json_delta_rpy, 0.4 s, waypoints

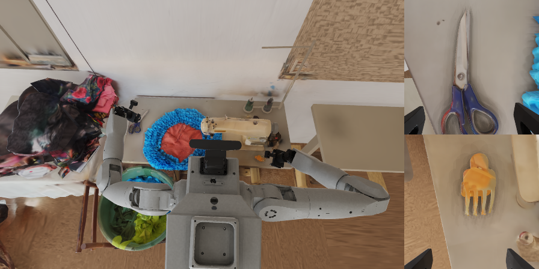R 374 -420 82, 25 27 -93, 96 -21 20, 63. L 659 516 118, 43 -20 -88, -44 -90 -1, 76. Camera -185 41 1474, 47 0 -88, 2 -100 1

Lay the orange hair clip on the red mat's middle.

{"right": {"position": {"x": 14.9, "y": 15.0, "z": 1.3}, "rotation": {"roll": 0.8, "pitch": -1.0, "yaw": -0.1}}, "left": {"position": {"x": -0.1, "y": 0.1, "z": 0.3}, "rotation": {"roll": 0.0, "pitch": -0.1, "yaw": 0.0}, "grip": 0.86}}
